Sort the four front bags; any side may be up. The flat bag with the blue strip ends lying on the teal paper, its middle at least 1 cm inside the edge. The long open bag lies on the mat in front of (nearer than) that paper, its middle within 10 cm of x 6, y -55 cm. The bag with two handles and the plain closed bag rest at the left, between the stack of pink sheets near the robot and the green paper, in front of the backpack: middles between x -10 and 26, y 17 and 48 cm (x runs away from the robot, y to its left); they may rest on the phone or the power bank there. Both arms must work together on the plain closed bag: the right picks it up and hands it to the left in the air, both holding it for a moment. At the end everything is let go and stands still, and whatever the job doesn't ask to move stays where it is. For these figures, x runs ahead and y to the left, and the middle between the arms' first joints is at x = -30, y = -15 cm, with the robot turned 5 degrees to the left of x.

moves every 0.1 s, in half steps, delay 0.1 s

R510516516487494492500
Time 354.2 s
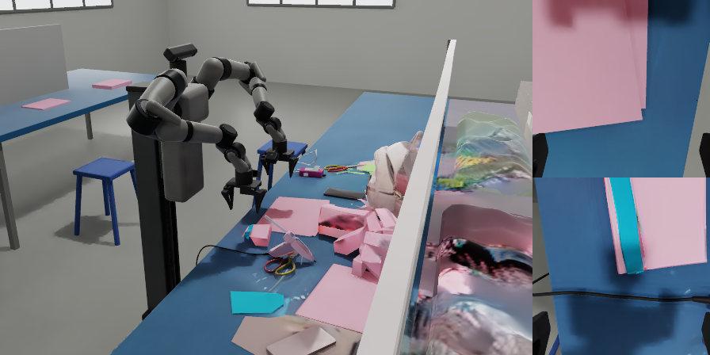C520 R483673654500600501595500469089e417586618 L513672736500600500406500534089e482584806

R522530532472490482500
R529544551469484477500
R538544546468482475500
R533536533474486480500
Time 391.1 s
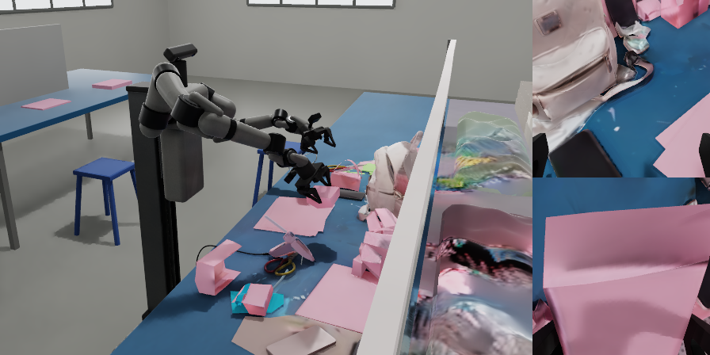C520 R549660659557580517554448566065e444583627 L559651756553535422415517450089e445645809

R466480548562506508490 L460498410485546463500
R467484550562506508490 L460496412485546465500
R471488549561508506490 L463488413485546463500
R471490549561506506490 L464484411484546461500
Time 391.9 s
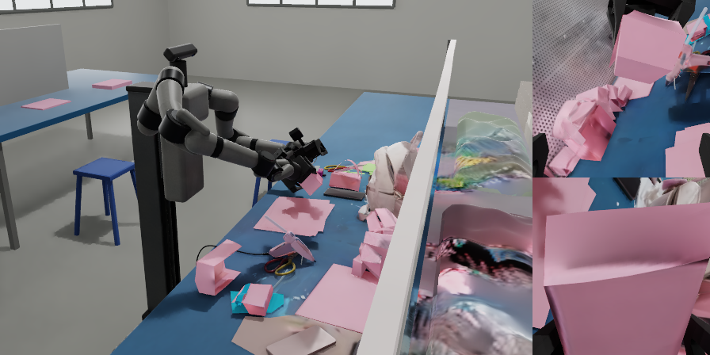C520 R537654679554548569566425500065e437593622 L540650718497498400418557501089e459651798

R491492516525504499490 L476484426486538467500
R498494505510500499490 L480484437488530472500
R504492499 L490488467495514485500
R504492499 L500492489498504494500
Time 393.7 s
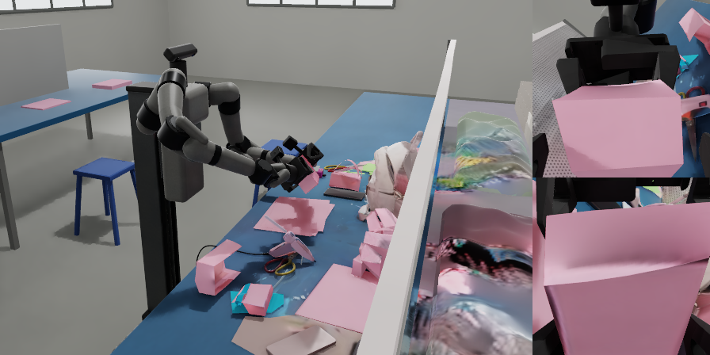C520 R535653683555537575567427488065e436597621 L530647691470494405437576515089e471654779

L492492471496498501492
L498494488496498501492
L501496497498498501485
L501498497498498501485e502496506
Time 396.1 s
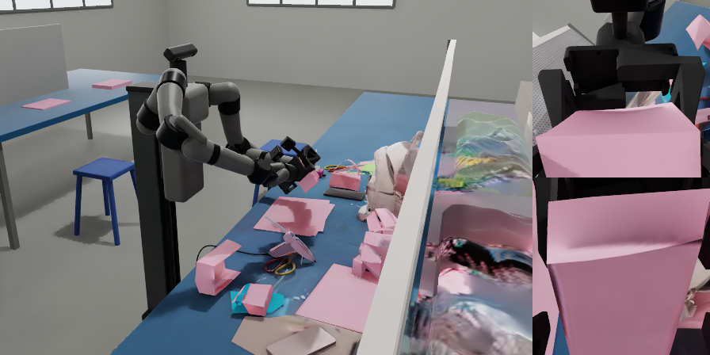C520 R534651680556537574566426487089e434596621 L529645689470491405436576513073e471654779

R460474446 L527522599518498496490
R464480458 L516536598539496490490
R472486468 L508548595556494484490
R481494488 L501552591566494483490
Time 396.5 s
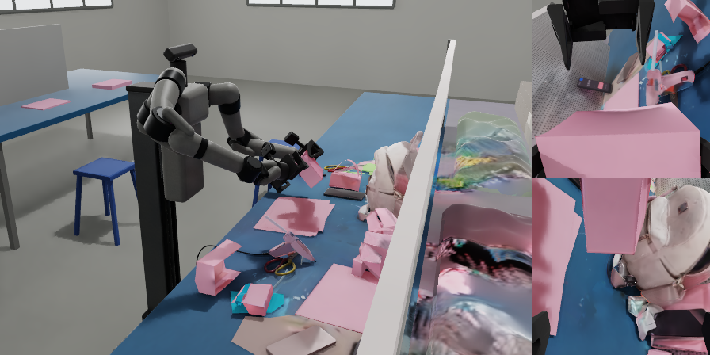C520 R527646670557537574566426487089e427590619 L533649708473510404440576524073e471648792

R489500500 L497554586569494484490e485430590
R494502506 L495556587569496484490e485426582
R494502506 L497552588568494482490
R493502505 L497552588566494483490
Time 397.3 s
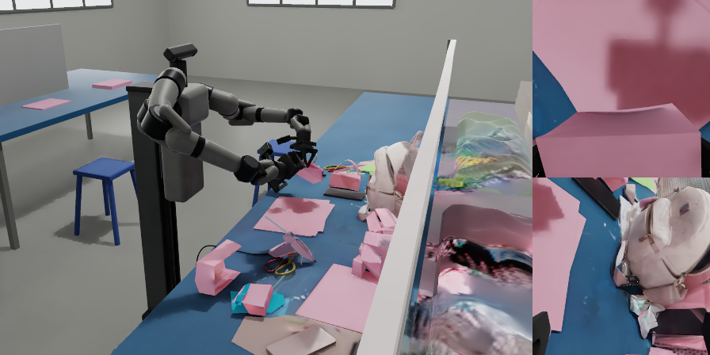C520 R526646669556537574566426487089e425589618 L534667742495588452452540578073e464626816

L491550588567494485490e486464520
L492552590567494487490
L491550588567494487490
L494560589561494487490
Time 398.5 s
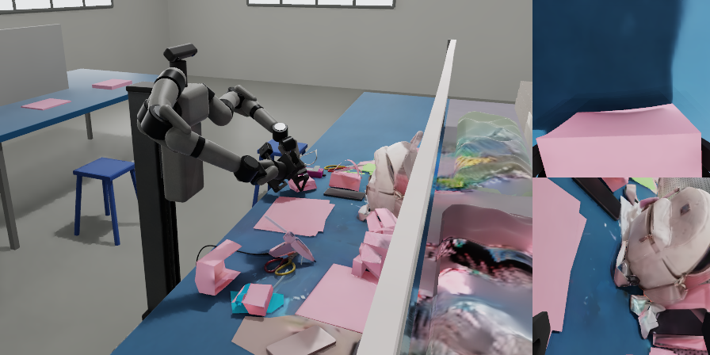C520 R525646669555537574566426487089e425589618 L532698774514595527450483585073e466612820

L508498506
L506498504
hold
hold
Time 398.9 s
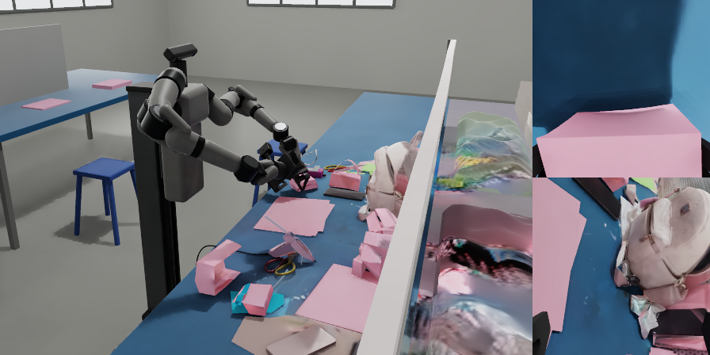C520 R525646669555537574566426487089e425589618 L533697775515595527449484585073e466612820

hold
L500502500500500500517
L500502500500500500517
L500502500500498500513
hold
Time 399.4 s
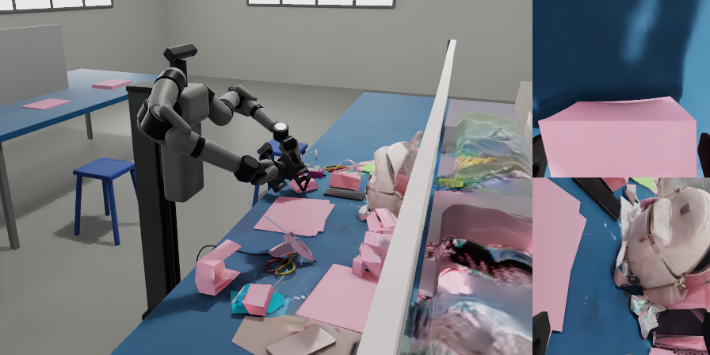C520 R525646669555537574566426487089e425589618 L534697775515595527449484584088e466612820

L497476497
L496448495
L501424496496500499500
L503418497493502498500
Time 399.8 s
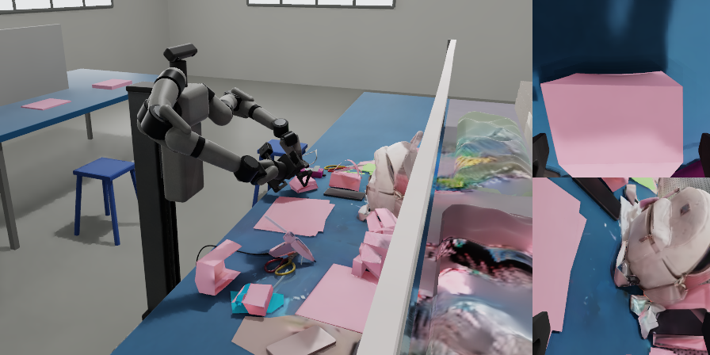C520 R525646669555537574566426487089e425589618 L535690776516595528448484584088e462616821

L517426507488502496500
L529436511485504493500
L531452516487502494500
L526462512490502495500
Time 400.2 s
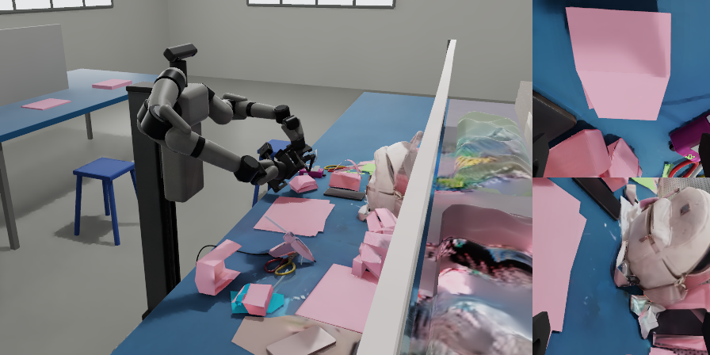C520 R525646669555537574566426487089e425589618 L539676777521596520450493586088e456622821

L510482503493502498500
L503494501
L497500497e501492502
L497500497
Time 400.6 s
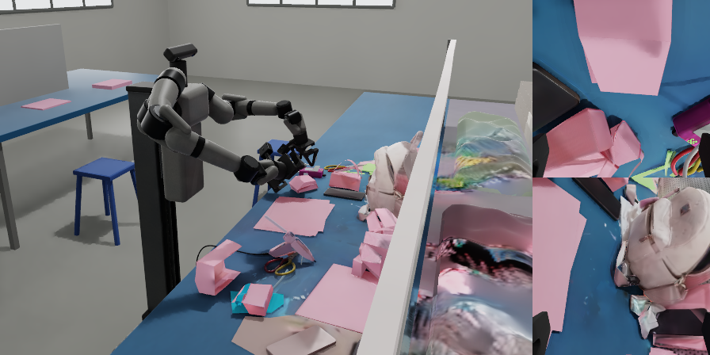C520 R525646669555537574566426487089e425589618 L542672778523596516450497587088e456622820

L497504497
L495506498
hold
hold
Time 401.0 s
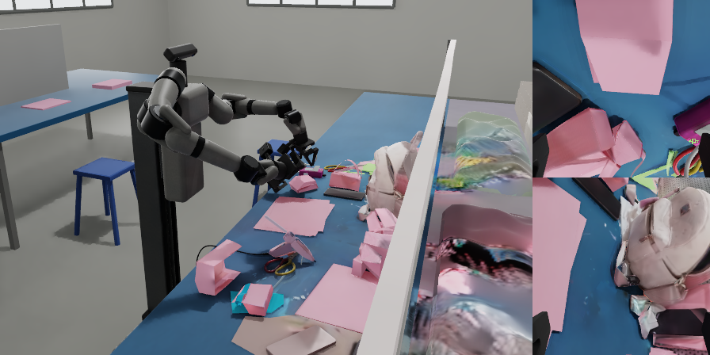C520 R525646669555537574566426487089e425589618 L542672778523596516451497587088e456622821

hold
hold
hold
hold
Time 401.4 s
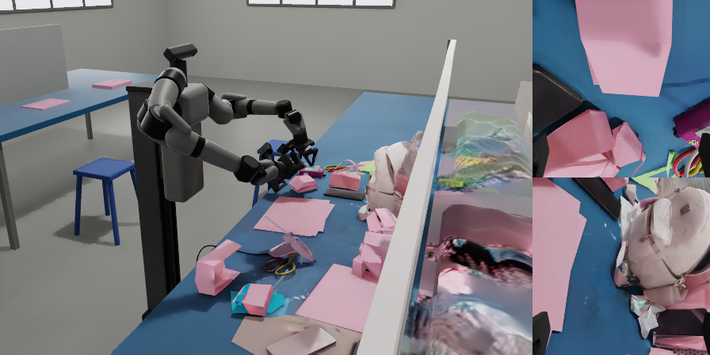C520 R525646669555537574566426487089e425589618 L541672778522596516451497587088e456622821

hold
hold
hold
hold
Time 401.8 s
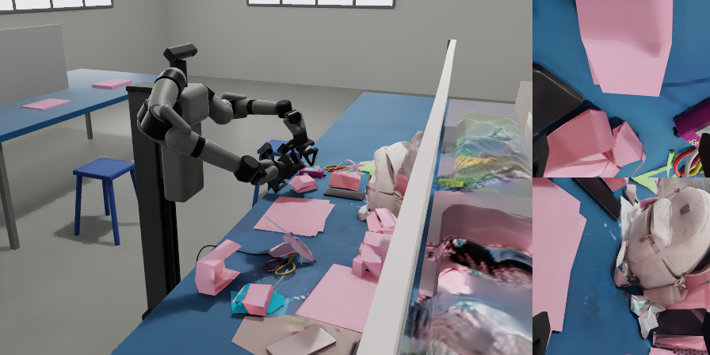C520 R525646669555537574566426487089e425589618 L541672778522596516451497587088e456621821

hold
hold
hold
hold
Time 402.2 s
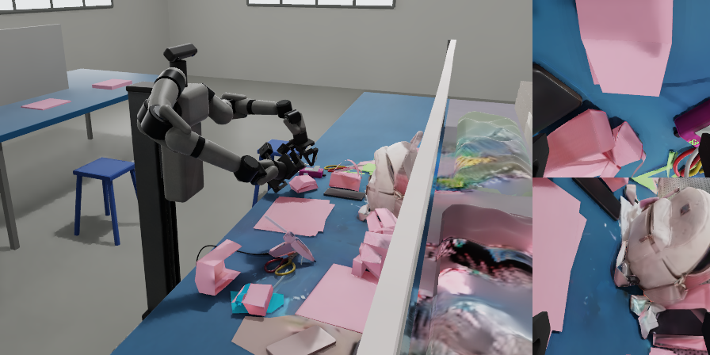C520 R525646669555537574566426487089e425589618 L541672778522596516451497587088e456621821

hold
hold
hold
hold
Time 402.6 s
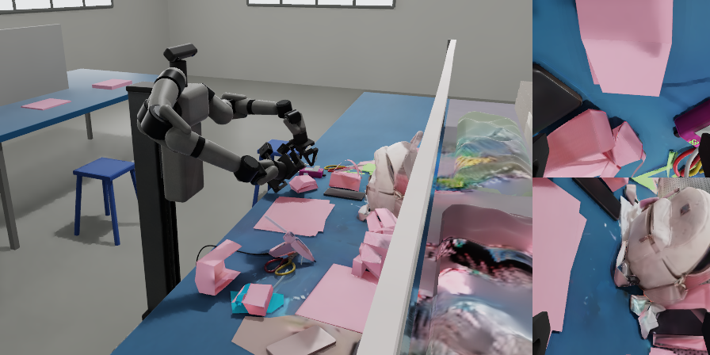C520 R525646669555537574566426487089e425589618 L541672778522596516451497587088e456621821

done
